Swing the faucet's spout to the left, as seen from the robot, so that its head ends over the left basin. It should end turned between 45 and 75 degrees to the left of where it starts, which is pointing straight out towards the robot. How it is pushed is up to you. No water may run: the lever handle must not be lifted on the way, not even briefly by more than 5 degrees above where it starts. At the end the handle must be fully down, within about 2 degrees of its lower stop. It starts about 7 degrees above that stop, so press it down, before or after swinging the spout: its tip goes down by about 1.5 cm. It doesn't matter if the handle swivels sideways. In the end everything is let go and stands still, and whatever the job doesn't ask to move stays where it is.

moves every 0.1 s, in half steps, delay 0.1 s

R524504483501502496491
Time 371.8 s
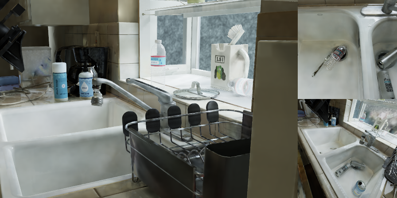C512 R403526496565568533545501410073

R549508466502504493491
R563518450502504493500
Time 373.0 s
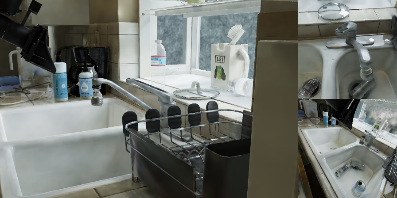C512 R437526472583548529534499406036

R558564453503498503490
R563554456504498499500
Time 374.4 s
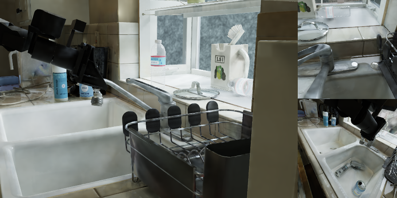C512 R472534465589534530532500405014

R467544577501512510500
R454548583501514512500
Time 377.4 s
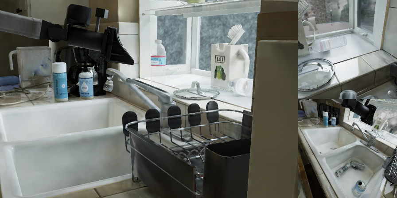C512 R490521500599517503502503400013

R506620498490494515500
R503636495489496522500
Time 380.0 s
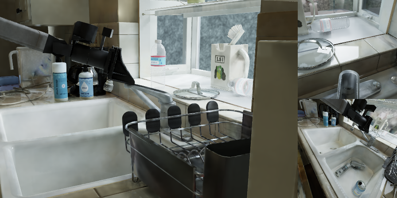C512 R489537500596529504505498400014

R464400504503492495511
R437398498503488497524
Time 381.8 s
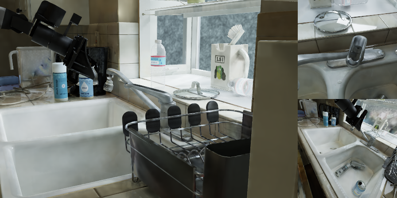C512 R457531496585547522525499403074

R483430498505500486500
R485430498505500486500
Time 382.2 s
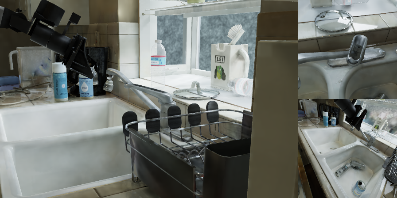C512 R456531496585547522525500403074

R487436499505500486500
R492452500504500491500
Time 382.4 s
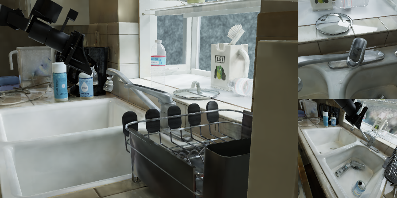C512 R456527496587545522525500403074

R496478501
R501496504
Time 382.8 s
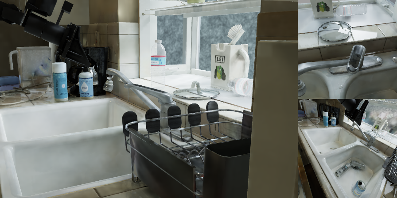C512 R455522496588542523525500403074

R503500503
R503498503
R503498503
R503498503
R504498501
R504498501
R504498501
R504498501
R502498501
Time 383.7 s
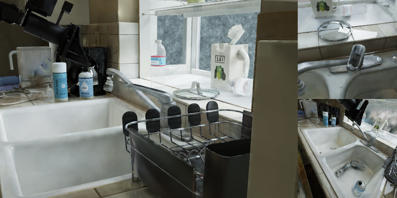C512 R455522495588542523525500403074

hold
hold
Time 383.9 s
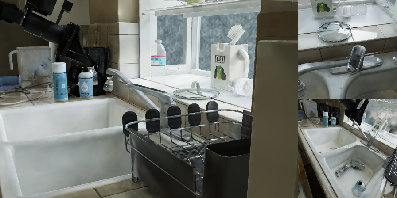C512 R455522496588542523525500403074

R502504499
R502504499
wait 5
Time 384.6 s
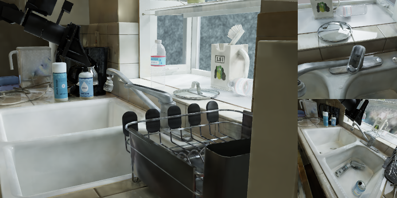C512 R455522496588542523525500403074

hold
hold
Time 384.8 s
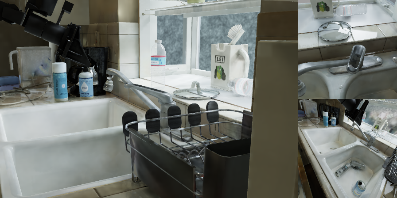C512 R455522496588542523525500403074

hold
hold
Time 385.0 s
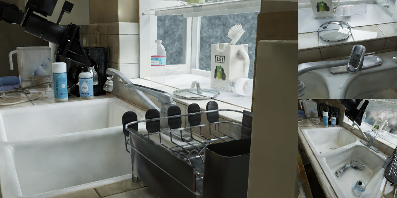C512 R455522496588542523525500403074

hold
hold
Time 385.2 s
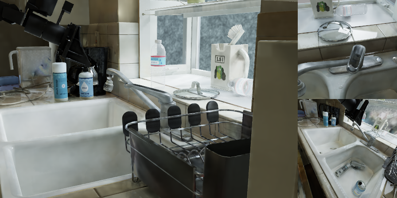C512 R455522496588542523525500403074

done
